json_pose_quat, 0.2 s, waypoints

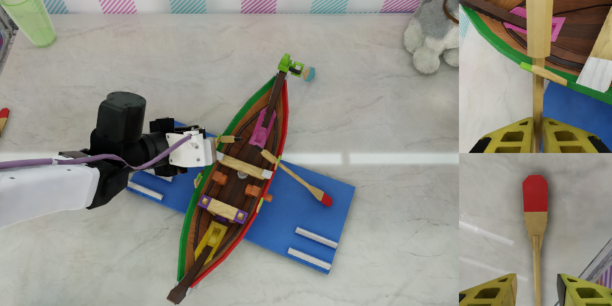R 351 -486 42, -2 -1 -100, 43 -91 0, 29. L 370 78 77, 50 -66 -56, -80 -11 -59, 5. Camera 12 2 714, 46 3 -89, 1 -100 -2
{"right": {"position": [0.351, -0.486, 0.042], "rotation": [0.004, 0.976, 0.218, -0.013], "gripper": 0.029}, "left": {"position": [0.370, 0.078, 0.077], "rotation": [0.033, 0.576, -0.668, 0.469], "gripper": 0.005}}

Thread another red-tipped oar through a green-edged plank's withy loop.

{"right": {"position": [0.352, -0.486, 0.043], "rotation": [0.004, 0.975, 0.220, -0.013], "gripper": 0.030}, "left": {"position": [0.367, 0.077, 0.075], "rotation": [0.039, 0.575, -0.673, 0.465], "gripper": 0.000}}
